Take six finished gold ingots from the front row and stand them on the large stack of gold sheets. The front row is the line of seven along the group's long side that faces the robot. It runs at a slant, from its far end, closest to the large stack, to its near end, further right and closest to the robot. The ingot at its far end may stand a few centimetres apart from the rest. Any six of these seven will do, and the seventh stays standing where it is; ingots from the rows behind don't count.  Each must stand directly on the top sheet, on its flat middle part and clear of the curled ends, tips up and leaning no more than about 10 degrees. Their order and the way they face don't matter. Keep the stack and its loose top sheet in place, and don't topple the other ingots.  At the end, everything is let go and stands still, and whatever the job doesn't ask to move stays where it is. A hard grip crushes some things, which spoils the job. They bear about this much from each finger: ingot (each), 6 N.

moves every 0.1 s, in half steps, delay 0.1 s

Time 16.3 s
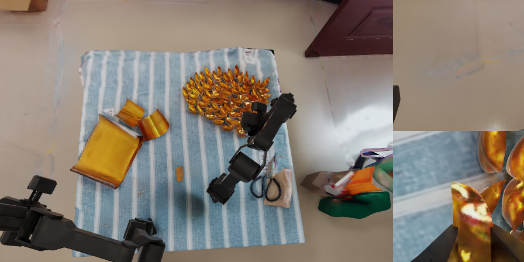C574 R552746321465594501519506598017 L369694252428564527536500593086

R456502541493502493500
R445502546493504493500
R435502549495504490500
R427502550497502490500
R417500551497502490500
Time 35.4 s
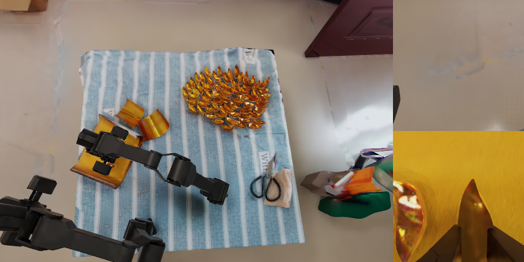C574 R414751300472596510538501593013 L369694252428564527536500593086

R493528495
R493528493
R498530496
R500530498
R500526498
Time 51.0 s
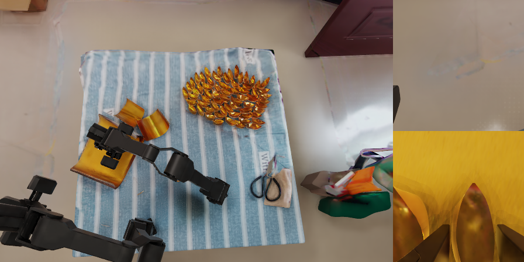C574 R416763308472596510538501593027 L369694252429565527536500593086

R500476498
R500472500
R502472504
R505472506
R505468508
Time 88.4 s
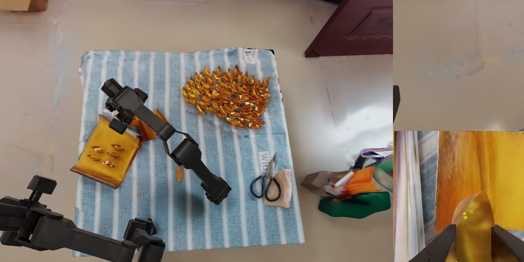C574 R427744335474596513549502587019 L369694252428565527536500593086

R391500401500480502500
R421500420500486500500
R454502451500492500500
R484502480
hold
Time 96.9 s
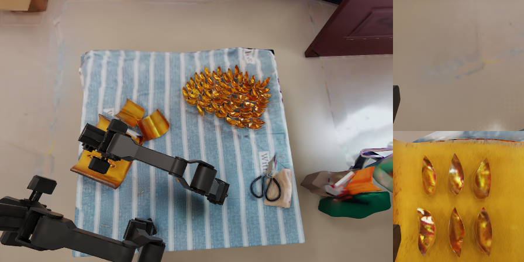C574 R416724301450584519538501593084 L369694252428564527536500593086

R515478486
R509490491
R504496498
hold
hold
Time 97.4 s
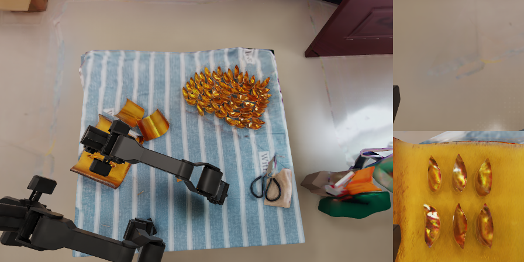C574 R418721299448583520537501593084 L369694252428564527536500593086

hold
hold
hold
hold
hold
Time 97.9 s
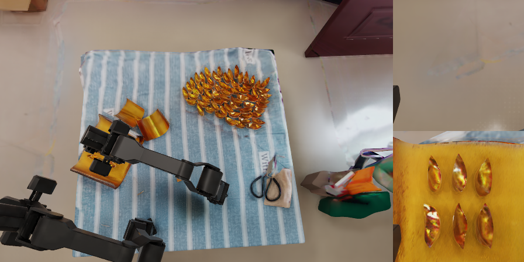C574 R418721299448583520537501593084 L369694252428565527536500593086

hold
hold
hold
hold
hold
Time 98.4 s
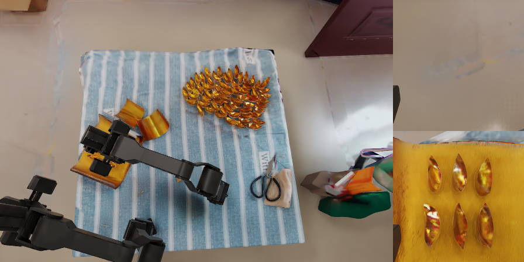C574 R418721299448583520537501593084 L369694252428565527536500593086

done
